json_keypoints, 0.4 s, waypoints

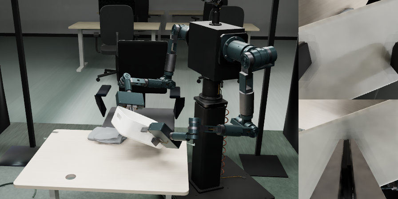R 466 -30 157, 14 80 -58, -98 2 -21, 0. L 454 203 152, 41 -86 -29, 65 5 76, 79. Camera 994 1672 909, -32 -88 -34, -94 35 0
{"right": {"points": [449.2, -126.1, 226.1, 475.9, -29.7, 159.0, 456.4, -29.3, 154.8]}, "left": {"points": [405.2, 307.1, 186.8, 486.6, 205.9, 190.1, 422.4, 200.8, 114.3]}}

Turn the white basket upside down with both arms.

{"right": {"points": [434.8, -126.8, 241.6, 468.9, -27.7, 182.3, 450.9, -28.8, 173.5]}, "left": {"points": [402.6, 310.0, 189.7, 472.3, 203.9, 217.4, 429.3, 199.2, 127.3]}}
